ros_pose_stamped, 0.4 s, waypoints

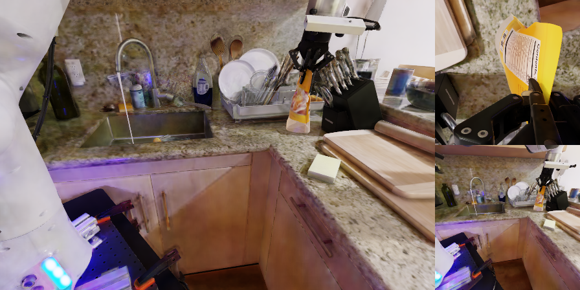R 725 -131 239, 6 15 -99, -62 78 8, 5. Camera 46 -433 370, 62 63 -46, 71 -71 -1
pose: {position: {x: 0.7253, y: -0.1309, z: 0.2386}, orientation: {x: -0.327, y: 0.941, z: 0.064, w: 0.054}}
gripper: {position: 0.0053}

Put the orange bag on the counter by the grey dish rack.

pose: {position: {x: 0.7774, y: -0.0629, z: 0.2061}, orientation: {x: -0.250, y: 0.965, z: 0.053, w: 0.068}}
gripper: {position: 0.0004}
